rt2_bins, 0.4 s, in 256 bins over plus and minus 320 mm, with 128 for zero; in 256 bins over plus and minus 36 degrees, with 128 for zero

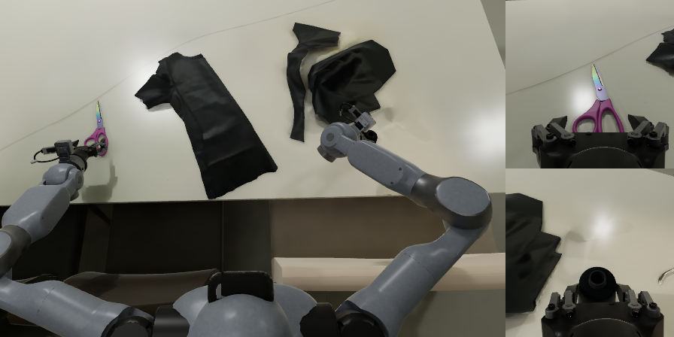R 609 -407 106, 40 -54 -74, -80 -60 0, 55. L 661 537 47, 79 7 -62, 8 -100 -1, 89. Camera -15 -19 1259, 41 0 -91, -2 -100 -1

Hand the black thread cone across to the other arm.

0 139 135 133 126 119 148 213 128 128 128 128 128 128 1
